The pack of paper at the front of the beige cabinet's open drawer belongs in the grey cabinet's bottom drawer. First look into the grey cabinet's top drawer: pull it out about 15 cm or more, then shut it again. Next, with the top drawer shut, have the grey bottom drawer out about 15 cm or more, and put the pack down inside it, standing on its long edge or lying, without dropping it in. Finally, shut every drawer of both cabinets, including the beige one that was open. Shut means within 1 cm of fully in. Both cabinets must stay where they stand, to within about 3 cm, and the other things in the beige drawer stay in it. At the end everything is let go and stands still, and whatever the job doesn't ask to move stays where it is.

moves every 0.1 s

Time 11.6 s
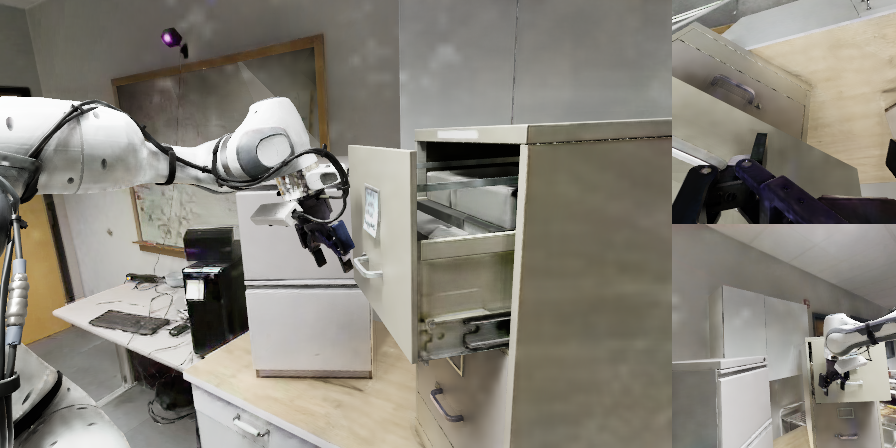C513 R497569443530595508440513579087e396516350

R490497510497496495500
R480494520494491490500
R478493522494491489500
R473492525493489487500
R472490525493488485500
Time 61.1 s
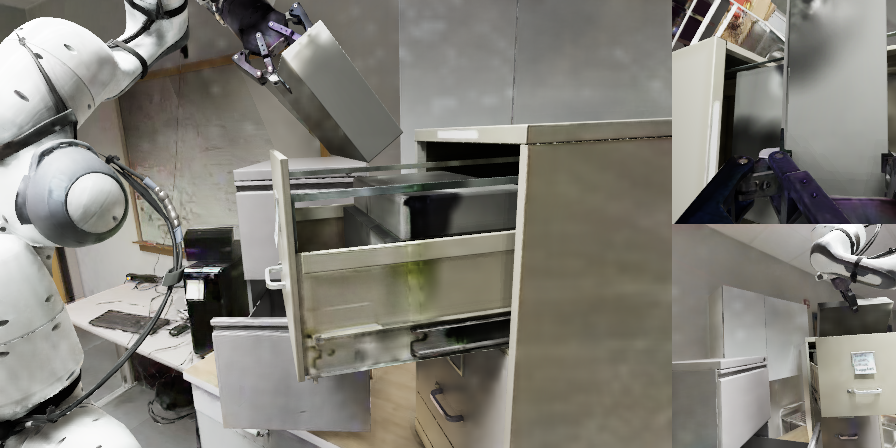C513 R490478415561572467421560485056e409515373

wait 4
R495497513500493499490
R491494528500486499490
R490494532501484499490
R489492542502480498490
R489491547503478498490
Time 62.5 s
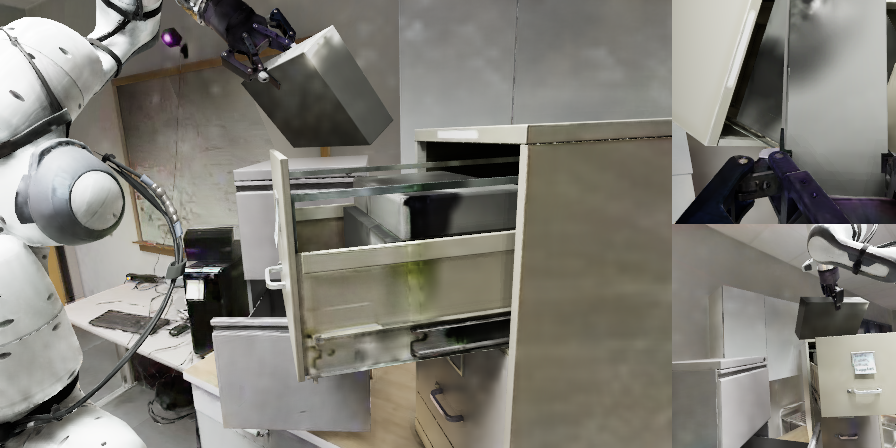C513 R482474437570571491433561457056e406515373

R488495550502479499490
R489496548502480499490
R489498552502479499490
R489499556502479499490
R490500554502480499490
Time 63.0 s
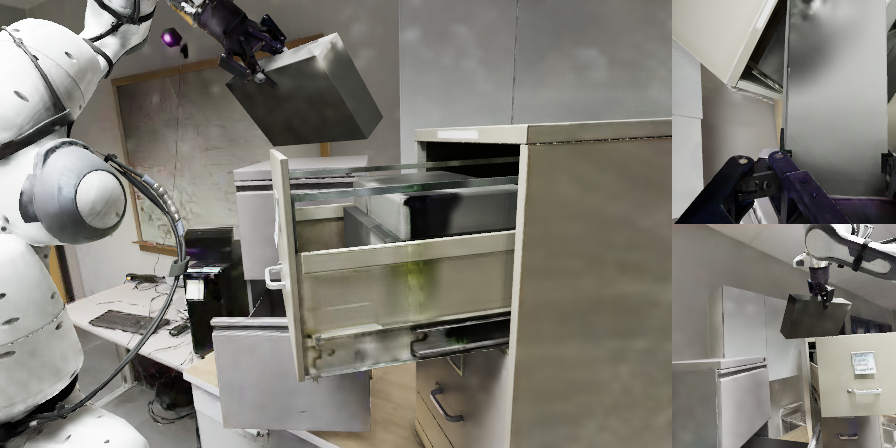C513 R477473451572569506446561442056e406515374

R489503556502480500490
R488506557501479501490
R488507556501480501490
R489514554499481503490
R490521551498482504490
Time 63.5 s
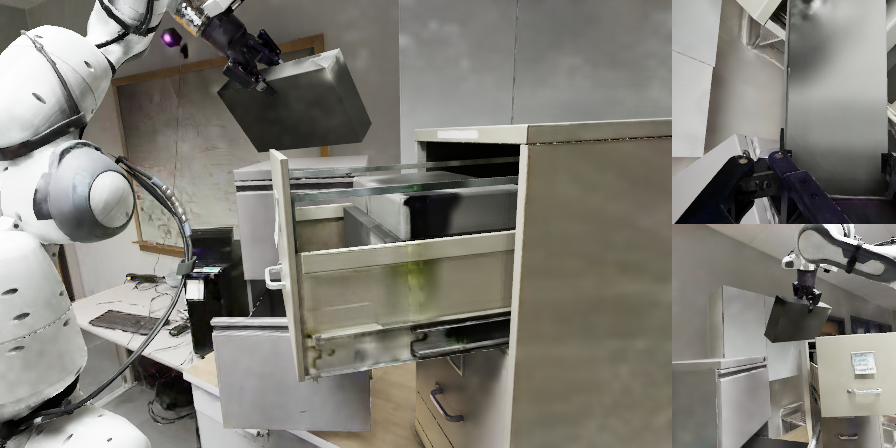C513 R474476468568570519460558430056e407516376

R490528550496483505490
R492521538498487504490
R493526533497489505490
R493530529496490506490
R493537529495489507490
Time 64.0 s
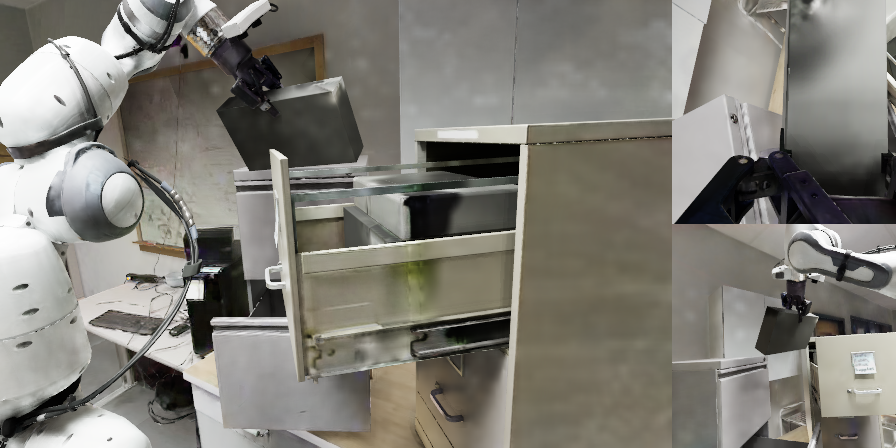C513 R472487478562576521468549419056e408516379

R494530525497491506490
R496534523496492506490
R496537520495492506490
R496542519494492507490
R496534516496494506490
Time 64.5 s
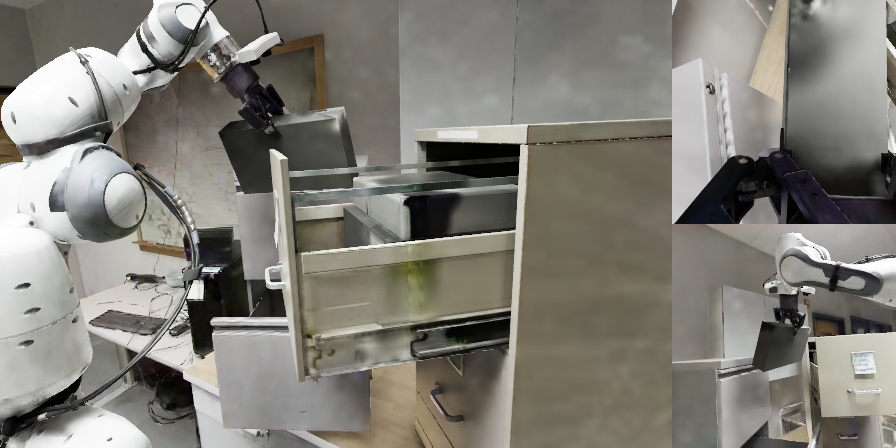C513 R471501485556581518473538412056e409516380

R496536515496494506490
R496539513496494506490
R495544513495493506490
R495536509496495506490
R495538506496495506490
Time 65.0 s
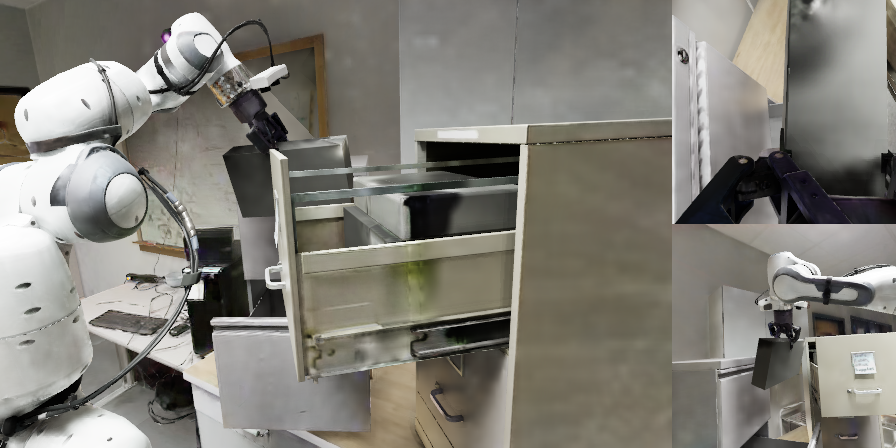C513 R471515490553584513478528407056e409516380

R495539504496496506490
R496544504495495506490
R495536501497497505490
R495538499496497505490
R495540497496497506490
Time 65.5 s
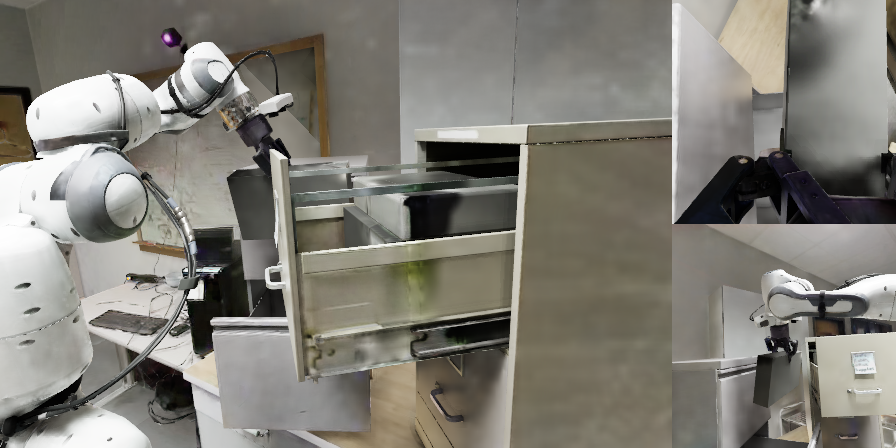C513 R471530492550586507482519403056e409516380

R495544495495496506490
R495536494497497506490
R495537492497498505490
R494539491497498505490
R494543490496498505490
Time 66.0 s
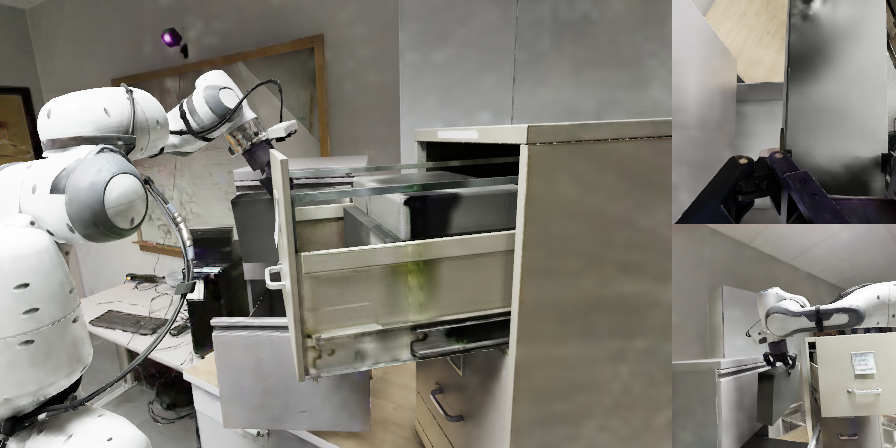C513 R472545494548587503487510401056e410516380

R493534489497499505490
R494536488497499505490
R495538488497499505490
R495542488497499505490
R495534487498500504490
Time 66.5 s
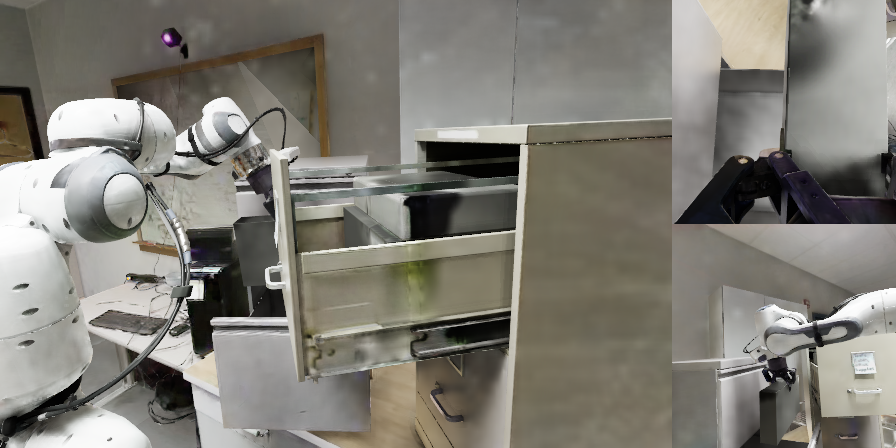C513 R472560494547588499491503400056e410516380

R495536487498500504490
R496535488498501504490
R496535488498501504490
R497532488498502503490
R497521488499502503490
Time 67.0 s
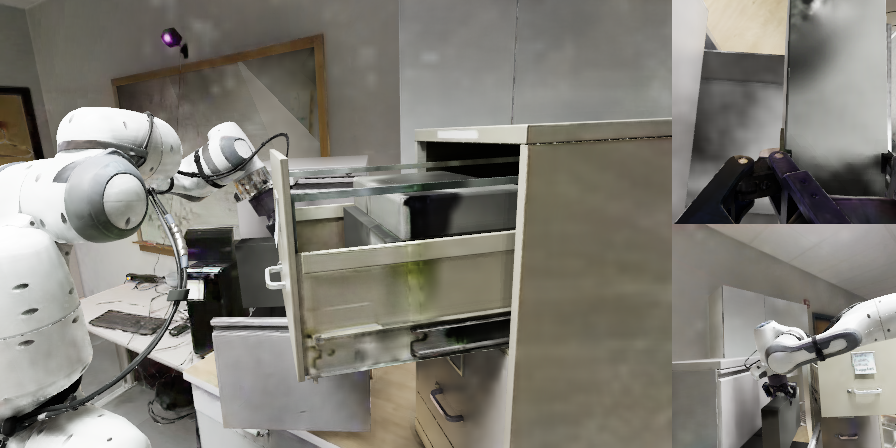C513 R472574494546589496494499400056e410516380

R498517490500503503490
R498513490501504502490
R499512491502504502490
R499511491501505502490
R499510490501505502490
